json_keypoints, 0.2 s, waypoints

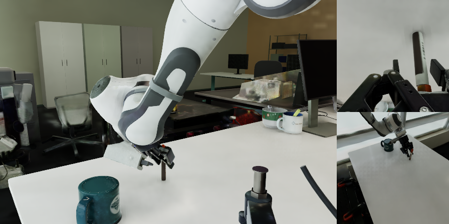R 701 70 63, 14 -62 -77, 97 25 -2, 49. Camera 12 531 408, 80 -56 -21, -57 -82 0
{"arm": {"points": [683.9, 143.8, 155.6, 667.6, 60.8, 63.7, 734.7, 78.4, 62.0]}}

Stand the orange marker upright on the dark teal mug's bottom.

{"arm": {"points": [687.9, 143.1, 150.8, 674.3, 59.0, 59.3, 741.5, 77.5, 58.9]}}
